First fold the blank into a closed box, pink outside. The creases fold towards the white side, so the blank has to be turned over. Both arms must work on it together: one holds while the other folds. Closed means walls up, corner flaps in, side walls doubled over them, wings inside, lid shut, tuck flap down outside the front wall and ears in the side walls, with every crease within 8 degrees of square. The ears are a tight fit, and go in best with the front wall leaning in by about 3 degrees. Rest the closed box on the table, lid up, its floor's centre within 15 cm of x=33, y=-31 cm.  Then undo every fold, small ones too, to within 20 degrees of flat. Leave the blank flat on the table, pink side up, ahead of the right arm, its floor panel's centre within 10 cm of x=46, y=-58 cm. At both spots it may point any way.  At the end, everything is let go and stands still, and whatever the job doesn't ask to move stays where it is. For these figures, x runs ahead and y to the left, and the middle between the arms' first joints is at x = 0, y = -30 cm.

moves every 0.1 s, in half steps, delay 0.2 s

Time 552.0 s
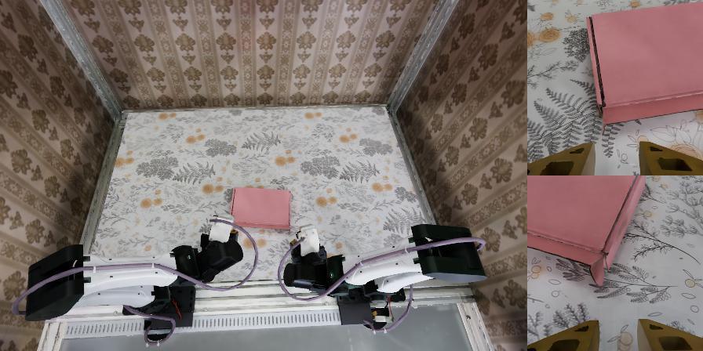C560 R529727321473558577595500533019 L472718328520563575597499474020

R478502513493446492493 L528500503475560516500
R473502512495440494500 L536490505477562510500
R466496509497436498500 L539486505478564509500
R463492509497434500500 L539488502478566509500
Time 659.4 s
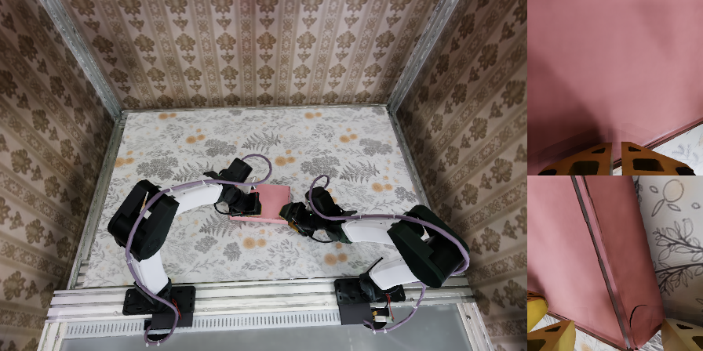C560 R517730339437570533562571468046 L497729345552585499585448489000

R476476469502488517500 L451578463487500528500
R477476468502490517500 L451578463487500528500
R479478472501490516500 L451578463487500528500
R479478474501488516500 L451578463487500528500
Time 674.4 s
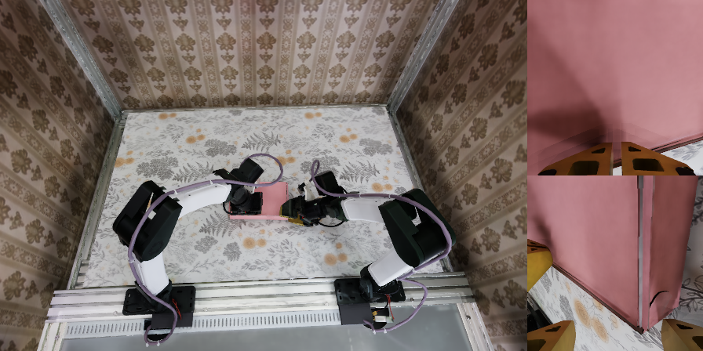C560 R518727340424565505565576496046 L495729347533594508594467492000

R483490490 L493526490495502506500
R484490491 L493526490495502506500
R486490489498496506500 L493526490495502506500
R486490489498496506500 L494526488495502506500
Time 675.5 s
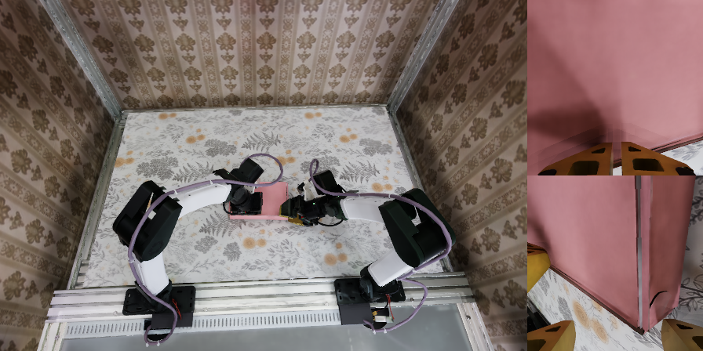C560 R518728340425566505566575494046 L495729347533594508594467492000

R486490489499494504500 L497536488495502506500
R486490489499494504500 L497542488495502506500
R486490489499494504500 L500546487495502506500
R485490486500494507500 L500546487495502506500
R485492484500494507500 L500546487495502506500
R483492480500494507500 L500546487495502506500
R482492477500494507500 L498546486495502506500
R482492474501494506500 L500546487495502506500
R483494470501494506500 L498546486495502506500
R483494467500492507500 L500546487495502506500
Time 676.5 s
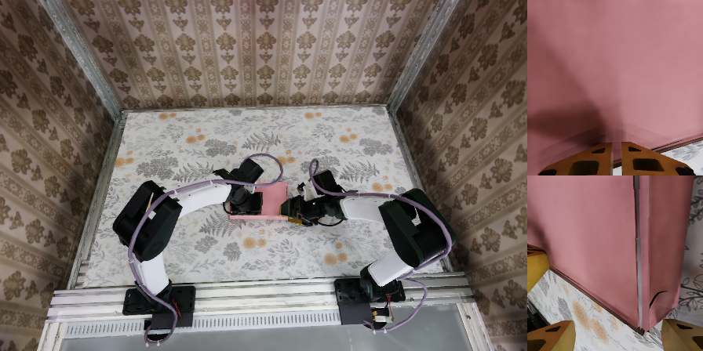C560 R518728340426567505567574493046 L495729347533594508594467492000

R482494464500492507500 L498546486495502506500
R482494464498490509500 L498546486495502506500
R484494465500490510500 L498546486495502506500
R484494465497490510500 L498546486495502506500
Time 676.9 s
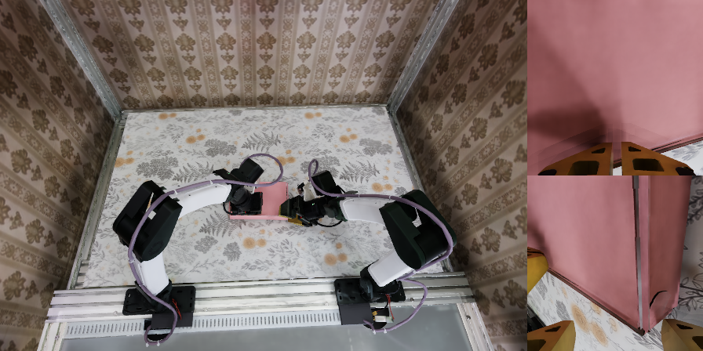C560 R517728340427568507568573493046 L495729347533594508594467492000

R484494465497490510500 L498546486495502506500
R484494465497490510500 L498546486495502506500
R484494465497490510500 L500546487495502506500
R484494465497490510500 L500546487495502506500
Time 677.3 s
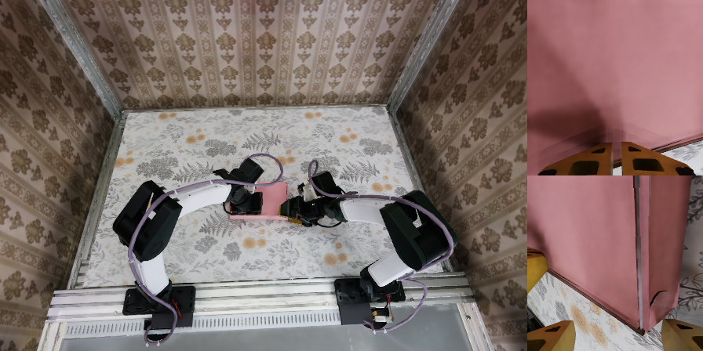C560 R517728340427568507568573493046 L495729347533594508594467492000

R484494465497488510500 L500546487495502506500
R484494465497488510500 L498546486495502506500
R482494464497488510500 L498546486495502506500
R482494461497488510500 L498546486495502506500
R483494457497490510500 L498546486495502506500
R482494454497490510500 L498546486495502506500
R482494451496488509500 L498546486495502506500
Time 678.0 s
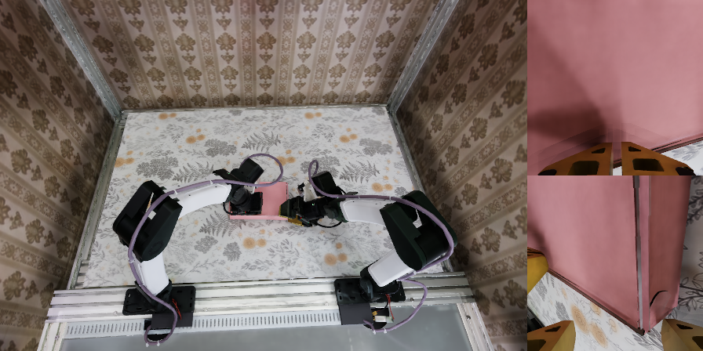C560 R517728340427568508568573493046 L495729347533594508594467492000

R481494448493488510500 L498546486495502506500
R482494444492488511500 L500546487495502506500
R482494441492486511500 L498546486495502506500
R481494438490486513500 L498546486495502506500
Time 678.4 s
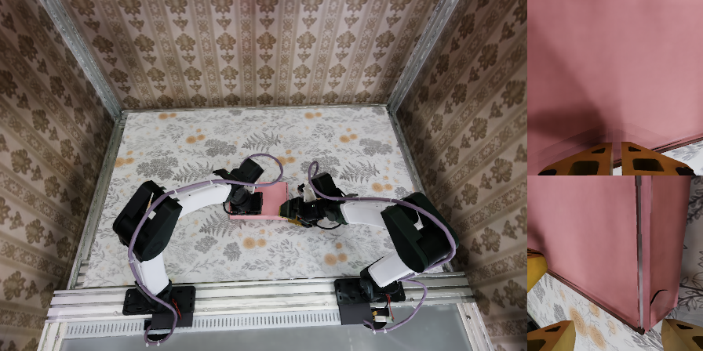C560 R517728340428568511568573495046 L495729347533594508594467492000

R495500454492492507500 L498546486495502506500
R514510468490500500500 L498546486495502506500
R519516469488502496500 L498546486495502506500
R520518470489502494500 L498546486495502506500
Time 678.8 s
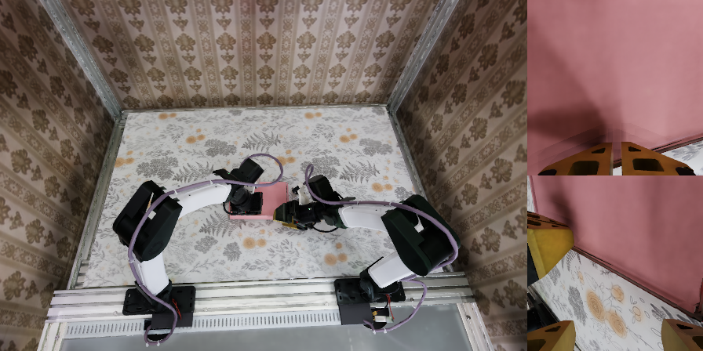C560 R513725336422563505563578500046 L495729347533594508594467492000

R520518470489502494500 L498546486495502506500
R517516475491502496500 L498546486495502506500
R512514484491502496500 L498546486495502506500
R508510489494502495500 L498546486495502506500
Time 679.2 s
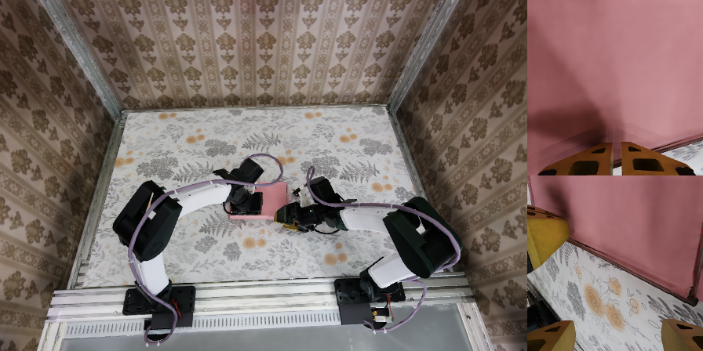C560 R514726333422563504563578498046 L495729347533594508594467492000

R506508492495500496500 L498546486495502506500
R505506494 L498546486495502506500
R504504495 L498546486495502506500
R502504497 L498546486495502506500
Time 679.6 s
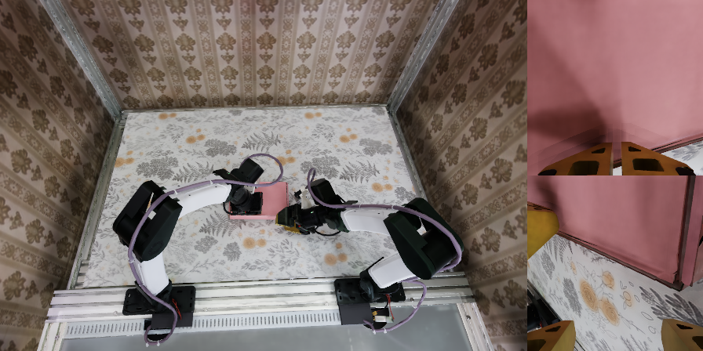C560 R514726332423564503564577496046 L495729347533594508594467492000

L498546486495502506500
L498546486495502506500
L498546486495502506500
L498546486495502506500
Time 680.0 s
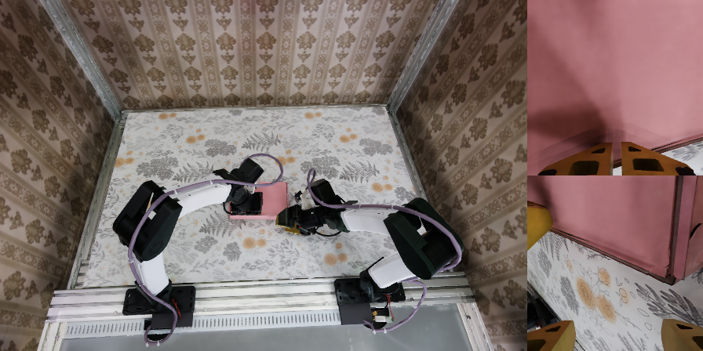C560 R515727332424564503564576496046 L495729347533594508594467492000

R501498498 L498534489495502506500
R502494497 L497522490495502506500
R504492495 L496510492495502506500
R502492494 L495498494495502506500
R503494492 L495484494495502506500
R504494491 L496468495495502506500
R504494491 L496470525494500501500
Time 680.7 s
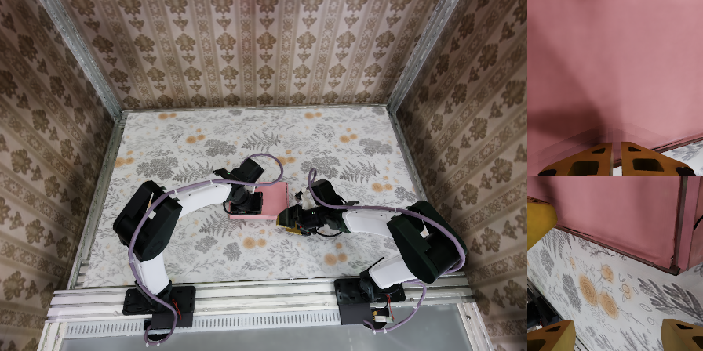C560 R515726331423564503564577496046 L495729347533594507594468492000

R503492492 L498476556494500495500
R503494492 L496488578490500493500
R504494491 L490498583489502492500
R504496491 L494496578486504489500
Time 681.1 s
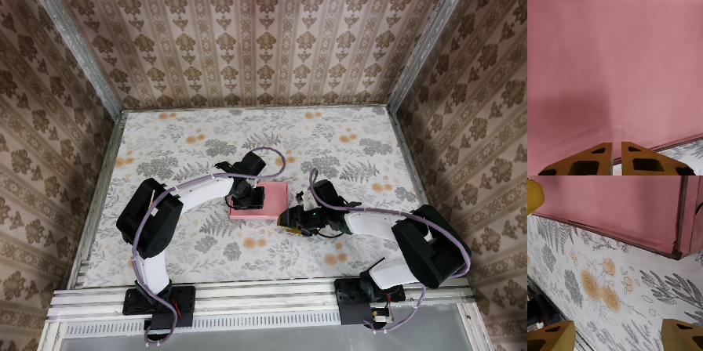C560 R516724330423564503564577496046 L496726354533594507594467494000

R504494491 L499492572487508488500
R498498496507490490500 L501490571486508485500
R496500499516478482500 L498492569486508485500
R492502507525470474500 L497492568485508486500
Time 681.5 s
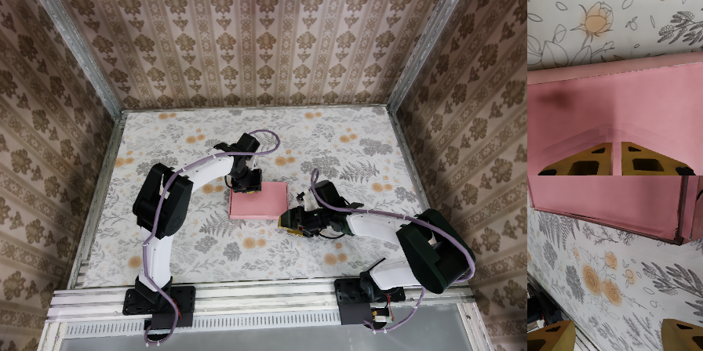C560 R516724329423564503564577496046 L495727368537593504593464497000

R490498520532466471500 L497494568484508485500
R493506522534464468505 L497494538486508489500
R498514519532462464505 L496494505488508493500
R502518517533462463500 L496492479488508496500
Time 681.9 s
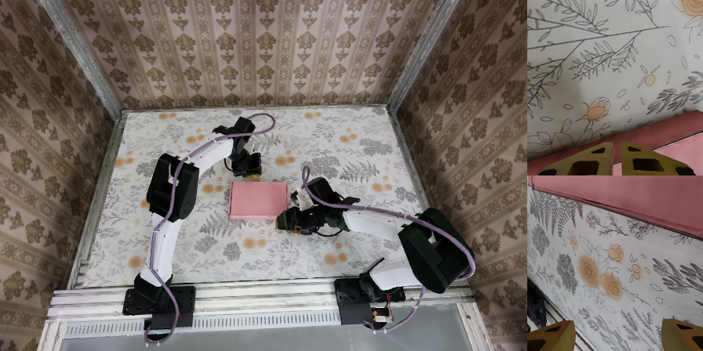C560 R514722328430571498570569515048 L496727385543590502590457498000

R502516517533462463500 L498490483491506496500
R504514518535462461500 L498490489494506495500
R504514521535462461500 L500488490496506495500
R503514522535462461505 L502490494496504495500
